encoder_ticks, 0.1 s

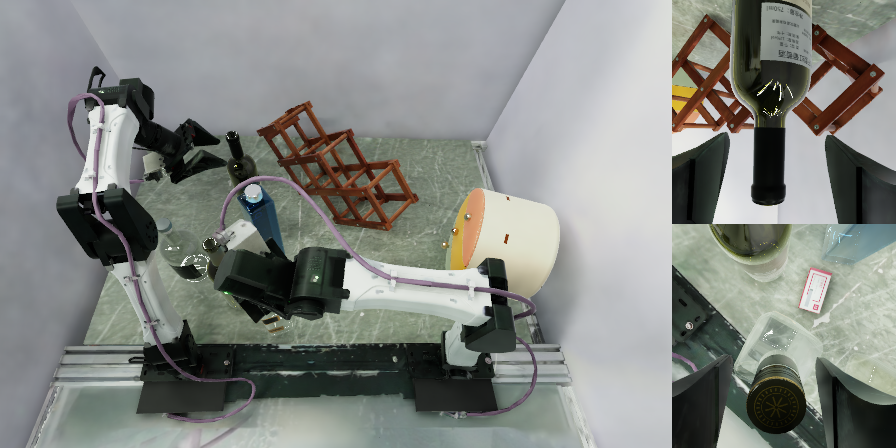R joints 83 101 101 -55 24 28, 103 110 235, 47 47 -75, 72 -69 1, 59. L joints 9 121 125 -87 34 -105, 442 259 242, 21 -54 -82, 93 37 -1, 70. Camera -126 -3 854, 52 -4 -85, -1 -100 4
2994,3194,3192,1425,2317,2372,59,2151,3420,3467,1061,2431,858,70

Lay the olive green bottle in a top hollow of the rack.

3003,3185,3202,1402,2323,2381,60,2151,3420,3467,1061,2431,858,70
